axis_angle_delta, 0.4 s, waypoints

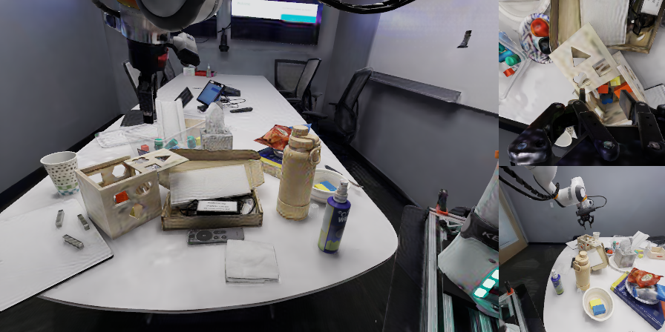R 719 209 280, 26 -7 -96, -71 66 -24, 45. Camera 195 554 443, 50 -74 -45, -82 -57 5

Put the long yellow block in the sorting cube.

position: -6.9 -7.0 0.9; rotation: 0.38 0.83 0.41 3.3; gripper: 4.4
